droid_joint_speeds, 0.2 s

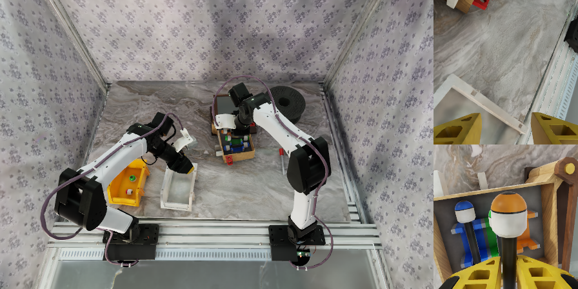R joints 29 110 98 -60 -6 -65, 373 -80 153, 21 22 -95, 97 4 23, 10. L joints -26 85 62 -56 40 23, 216 92 155, -13 -64 -76, -74 -45 50, 36. Camera -138 -15 952, 49 1 -87, 1 -100 0

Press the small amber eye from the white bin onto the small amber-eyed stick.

[-0.05, 0.44, 0.57, -0.31, 0.07, -0.21, 1.00, 0.00, 0.00, 0.00, 0.00, 0.00, 0.00, 0.61]
